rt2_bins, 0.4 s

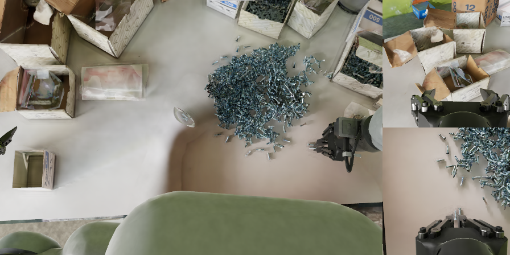R 300 -321 19, 0 20 -98, 100 1 0, 10. L 288 464 145, 75 -28 -61, -37 -93 -3, 89. Camera 107 -3 1021, 22 2 -98, 7 -100 0

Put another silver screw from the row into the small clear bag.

0 128 128 121 128 128 128 224 128 128 128 128 128 128 0
